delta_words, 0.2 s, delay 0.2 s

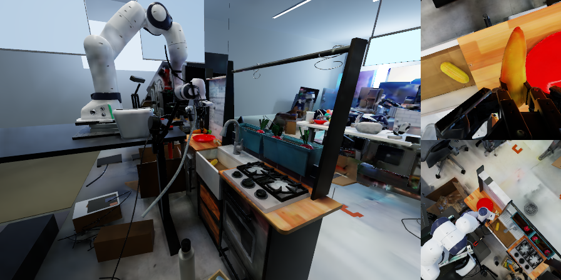R -58 278 1124, 7 100 0, -13 1 99, 24. Camera 488, 0 29 96, 100 0 0

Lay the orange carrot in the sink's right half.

R right 10 down 13 near 50 tipaway 1 ccw 9 close 24
